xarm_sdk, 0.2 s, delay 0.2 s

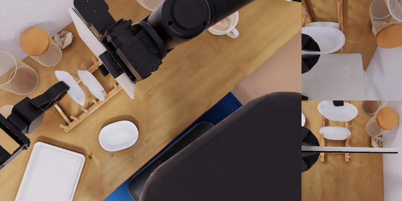R 363 -29 239, 31 9 -95, 1 -100 -9, 11. L 413 112 174, 21 -82 -53, -1 -55 84, 4. Camera 159 24 887, 12 -9 -99, -63 -78 0
right.set_servo_cartesian([363.0, -28.6, 239.5, -174.5, -17.8, -0.9])
right.set_gripper_position(96)
left.set_servo_cartesian([413.0, 111.9, 173.8, 122.4, -7.1, 9.5])
left.set_gripper_position(39)

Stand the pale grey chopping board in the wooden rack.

right.set_servo_cartesian([362.6, -31.6, 219.8, -174.4, -17.9, -1.6])
right.set_gripper_position(0)
left.set_servo_cartesian([407.4, 112.0, 116.2, 119.8, -7.7, 11.8])
left.set_gripper_position(0)
